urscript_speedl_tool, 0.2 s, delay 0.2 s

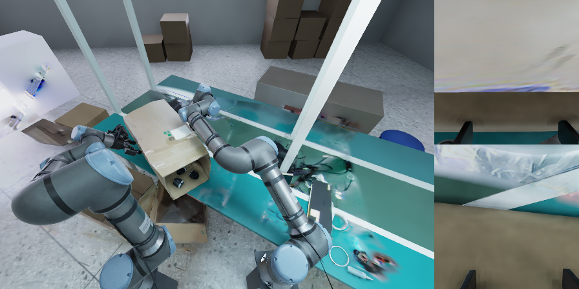R -216 825 866, -46 88 -16, 61 17 -77, 88. L -467 803 682, 49 78 38, 60 1 -80, 88. Camera 989, 0 75 66, 100 1 0

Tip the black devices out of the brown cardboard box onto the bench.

speedl(in_tool([-0.012, 0.005, -0.028, 0.01, -0.01, -0.13]), a=5) # right
rq_move(0) # right
speedl(in_tool([0.021, 0.049, -0.021, 0.11, 0.00, -0.04]), a=5) # left
rq_move(0) # left
